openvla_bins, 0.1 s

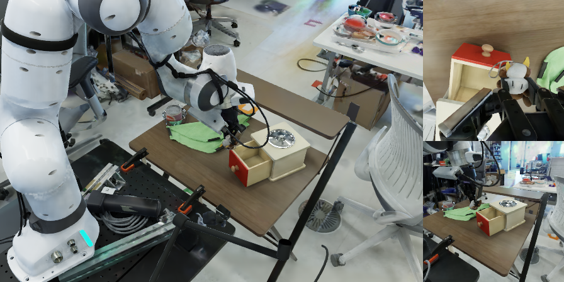R 62 -9 1182, 14 67 73, -69 -47 55, 30. Camera 939, 0 -74 -67

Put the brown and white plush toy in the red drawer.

135 130 127 129 133 132 0
